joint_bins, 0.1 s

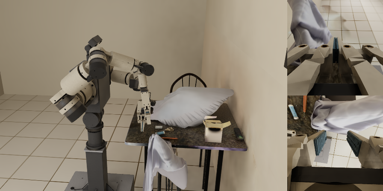R joints 40 77 122 72 -37 62 20, 397 -289 207, 14 1 -99, 15 -99 1, 40. L joints 1 116 1 -56 -99 40 12, 352 -191 103, 1 -77 -64, -100 -1 0, 0. Camera 514 -1715 876, -10 93 -34, 99 10 0

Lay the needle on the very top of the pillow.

128 128 128 128 128 128 128 140 128 128 128 128 128 128 128 0
